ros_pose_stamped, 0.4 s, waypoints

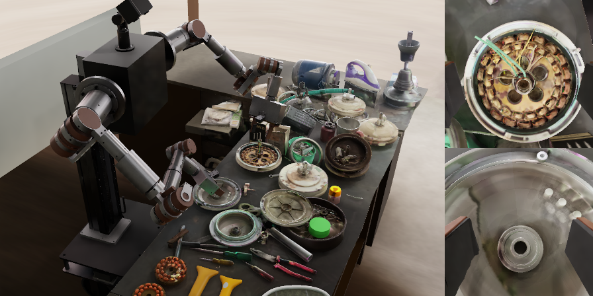R 317 -22 56, 43 44 -78, 71 -70 0, 60. L 412 261 171, -12 -39 -91, -94 34 -2, 72. Camera 872 -1471 1313, -28 77 -56, 94 34 0
right_pose: {position: {x: 0.3168, y: -0.0219, z: 0.0558}, orientation: {x: -0.871, y: -0.365, z: -0.303, w: 0.128}}
right_gripper: {position: 0.0602}
left_pose: {position: {x: 0.4115, y: 0.2608, z: 0.1713}, orientation: {x: 0.558, y: -0.803, z: 0.129, w: 0.165}}
left_gripper: {position: 0.0720}

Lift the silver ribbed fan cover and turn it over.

right_pose: {position: {x: 0.3175, y: -0.0231, z: 0.0864}, orientation: {x: -0.871, y: -0.365, z: -0.303, w: 0.128}}
right_gripper: {position: 0.0719}
left_pose: {position: {x: 0.4115, y: 0.2607, z: 0.1711}, orientation: {x: 0.559, y: -0.802, z: 0.128, w: 0.166}}
